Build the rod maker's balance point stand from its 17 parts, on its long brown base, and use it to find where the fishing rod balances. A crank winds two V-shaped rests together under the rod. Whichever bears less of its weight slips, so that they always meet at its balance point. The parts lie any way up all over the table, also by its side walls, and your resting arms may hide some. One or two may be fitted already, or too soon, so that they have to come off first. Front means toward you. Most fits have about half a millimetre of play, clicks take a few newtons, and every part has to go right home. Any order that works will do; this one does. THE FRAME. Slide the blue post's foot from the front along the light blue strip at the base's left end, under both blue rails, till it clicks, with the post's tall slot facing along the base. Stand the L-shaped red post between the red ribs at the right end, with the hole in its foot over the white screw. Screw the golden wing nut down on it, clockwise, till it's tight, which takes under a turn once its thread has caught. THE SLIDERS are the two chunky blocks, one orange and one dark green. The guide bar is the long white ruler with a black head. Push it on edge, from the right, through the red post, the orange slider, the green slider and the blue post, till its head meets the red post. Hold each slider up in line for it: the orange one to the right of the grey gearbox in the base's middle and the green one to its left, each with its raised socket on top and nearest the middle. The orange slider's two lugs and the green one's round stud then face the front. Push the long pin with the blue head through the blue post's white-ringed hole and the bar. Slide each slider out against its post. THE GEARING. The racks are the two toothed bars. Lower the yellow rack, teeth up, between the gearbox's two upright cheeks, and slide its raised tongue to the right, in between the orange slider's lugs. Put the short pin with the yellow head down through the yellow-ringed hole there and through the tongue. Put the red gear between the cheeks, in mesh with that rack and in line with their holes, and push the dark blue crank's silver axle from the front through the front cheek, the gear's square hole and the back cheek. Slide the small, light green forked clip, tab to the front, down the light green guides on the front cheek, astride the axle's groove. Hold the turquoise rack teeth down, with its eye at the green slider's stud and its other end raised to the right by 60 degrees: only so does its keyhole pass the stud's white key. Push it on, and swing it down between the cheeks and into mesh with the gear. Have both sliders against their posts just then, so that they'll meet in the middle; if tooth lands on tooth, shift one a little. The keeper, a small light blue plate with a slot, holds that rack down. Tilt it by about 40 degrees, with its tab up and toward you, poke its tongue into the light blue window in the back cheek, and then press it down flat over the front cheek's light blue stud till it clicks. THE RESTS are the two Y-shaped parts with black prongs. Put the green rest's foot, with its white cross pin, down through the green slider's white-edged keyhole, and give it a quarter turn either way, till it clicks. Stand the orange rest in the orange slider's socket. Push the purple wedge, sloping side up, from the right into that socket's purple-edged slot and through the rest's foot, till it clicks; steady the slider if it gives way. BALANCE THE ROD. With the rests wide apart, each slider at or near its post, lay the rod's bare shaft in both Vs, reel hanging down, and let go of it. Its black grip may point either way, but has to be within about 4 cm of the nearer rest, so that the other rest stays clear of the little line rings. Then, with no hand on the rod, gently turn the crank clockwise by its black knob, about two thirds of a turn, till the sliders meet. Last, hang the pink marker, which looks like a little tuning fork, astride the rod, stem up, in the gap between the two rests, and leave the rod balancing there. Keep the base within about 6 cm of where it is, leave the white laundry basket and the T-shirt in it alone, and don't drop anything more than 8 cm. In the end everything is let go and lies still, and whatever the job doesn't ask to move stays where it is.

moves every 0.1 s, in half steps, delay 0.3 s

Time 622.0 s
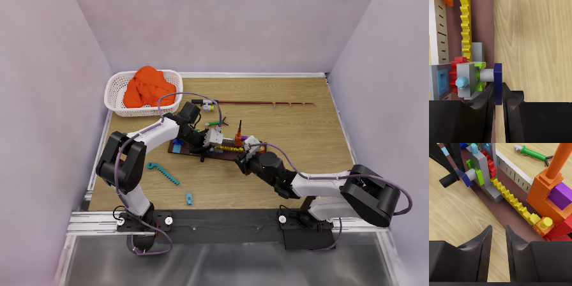C561 R523715353436532570574500568018 L496719358568573491486500401009

L505494524512498499491
L506494525513500498491
L505494524513500498491
L506494525513500498491
L505494524513500498491
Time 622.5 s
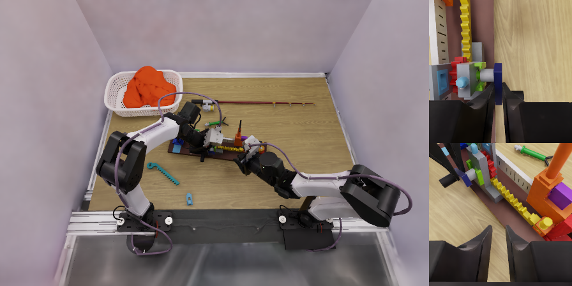C561 R523715353436532570574500568018 L496719358568573490486500401009

L504496512507500500514
L502500499500500500508
R500484507500502497500 L500500500500500500507
R503470515499502496500
R516452533497506490500
R526436550496508483500 L498502497
R530444550493508480500 L498500497
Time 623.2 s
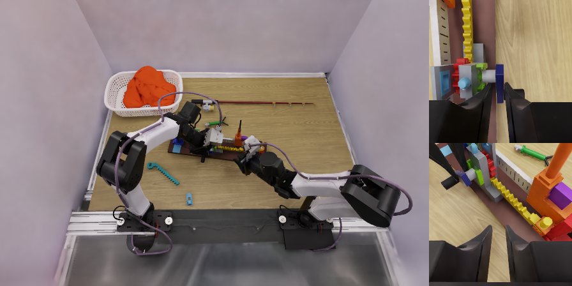C561 R523715353436533570574500567018 L497719359568572491486501401016

R543462540486506473500 L495492496
R556480531481504470500 L490484497
R565480530478504469500 L488476496
R552484517483500476500 L485476496
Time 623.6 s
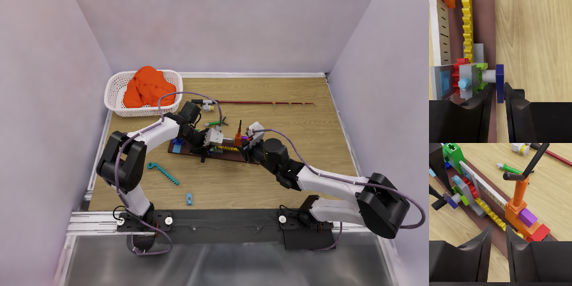C561 R527702363443534575579497561018 L497719359568572491486501401016

R553482509481498477500 L483466500497496502500
R558484503479498478500 L480456502497494502500
R571472506478502479500 L479446505498492504500
R557472504484502484500 L479454505500494503500
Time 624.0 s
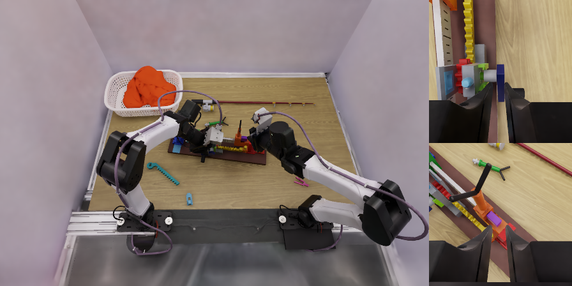C561 R537698369452545575582492557018 L497717359568572490485500401016

R557476491482500486500 L473452514498486504500
R562480483478498486500 L466452522495478506500
R576474483475500486500 L461452521490470510500
R561472486482500488500 L462460519491472509500
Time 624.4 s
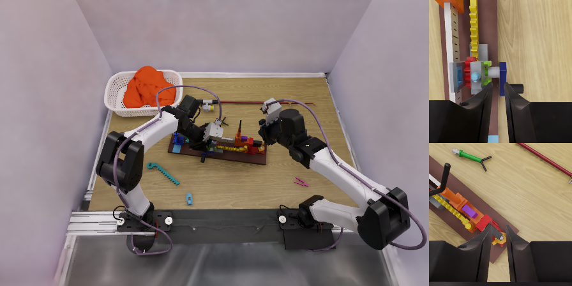C561 R548694372459553574584490553018 L496711362569572491487500401016

R556478472479498491500 L460470513486470512500
R558484461476498490500 L456490490473468514500
R570476457473500493500 L452494485467464516500
R559478465479502495500 L452502478467468516500
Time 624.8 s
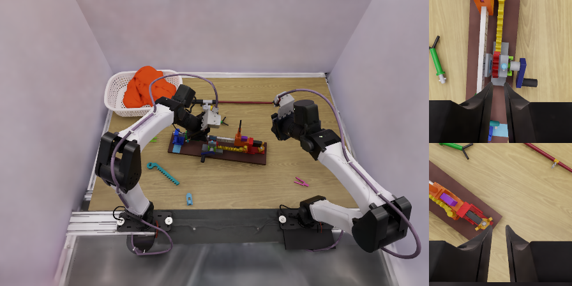C561 R559690372466561571586490550018 L494703370571571500496504400016

R552482453479500498500 L450508474460464516500
R550488442476500500500 L449512473457460516500
R553486440474500501500 L449512473454460515500
R547490445478502503500 L445512475452454515500
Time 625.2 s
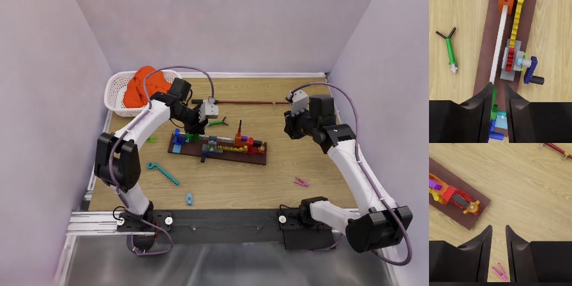C561 R571686369471568567589492546018 L492699374570571506508501400016

R528502446481498504500 L445514475447448516500
R507508455483494504500 L444516473443444513500
R496504471488492504500 L444516473442440512500
R490502483491490504500 L445518471441440510500
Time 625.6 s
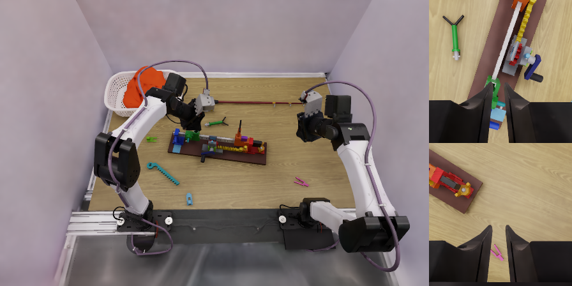C561 R580685362475574563591496541018 L488696377569572512525492403016

R489500488493492505500 L446520469440440509500
R491498491495494503500 L448520468440440509500
R493498493495494503500 L451520469439440507500
R494498495 L454520466439440507500
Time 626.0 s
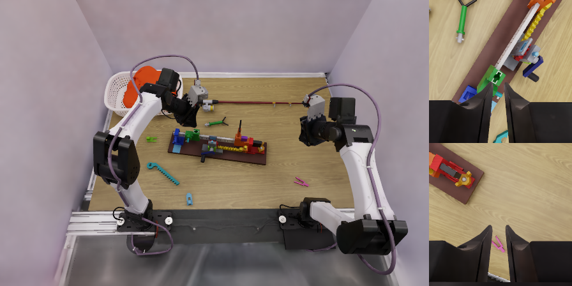C561 R581685360474576560591498542018 L482695380566573517547478414016

R495496496 L456518465440440506500
R496496498 L456518465440440506500
L456518465441440503500
L457520467441440503500
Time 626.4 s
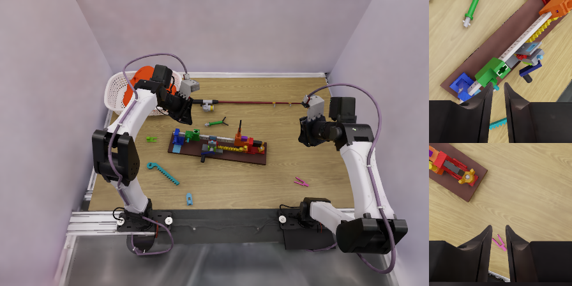C561 R580685359471577558590500545018 L478694382563575521565465432016

L458522466441440503500
L460522465440440501500
L461520466441440500500
L461520466441440500500
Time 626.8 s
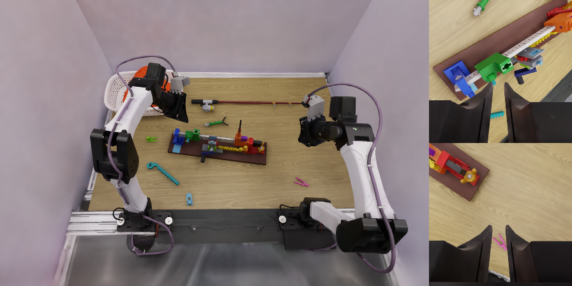C561 R580685358471577557589500545018 L473694384559577524577454456016

L461520466441440500500
L462520468441440500500
L462522468441440500500
L462524468441440500500
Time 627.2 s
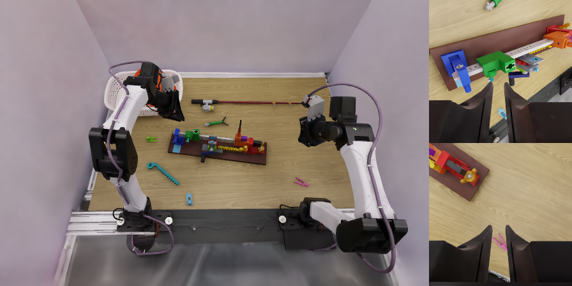C561 R580685358471577557589500545018 L469694386556578526583446483016

L461524466441440500500
L460524467441440500500
L460524467441438500500
L458526469441438500500
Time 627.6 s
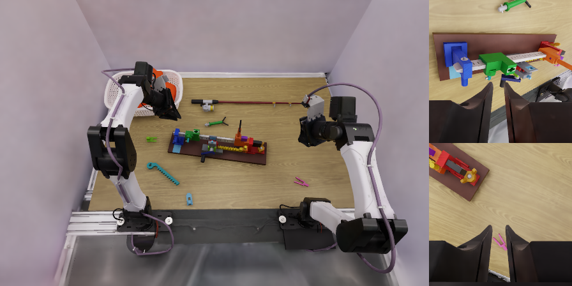C561 R580685358471577557589500545018 L465695388553581527581443512016

L458528466440438499500
L457530467442440497500
L454530466442440497500
L454532466441440500500
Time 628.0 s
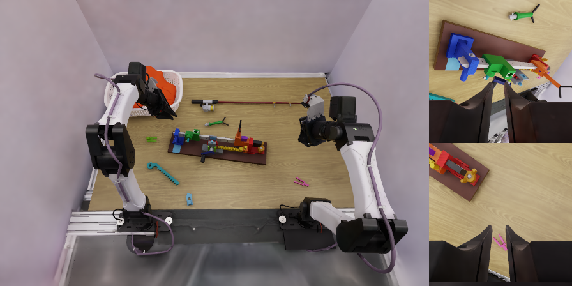C561 R580685358471577557589500545018 L460696390549583527573444540016

L453532465441440500500
L452534463441440500500
L448538461441440500500
L442542460440440501500
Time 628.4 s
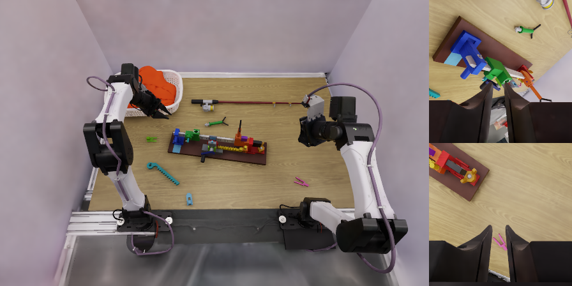C561 R580685358471577557589500545018 L454698392545585526558450564016

L441544459440440501500
L437548456439440504500
L435552450439442504500
L429558445437444505500
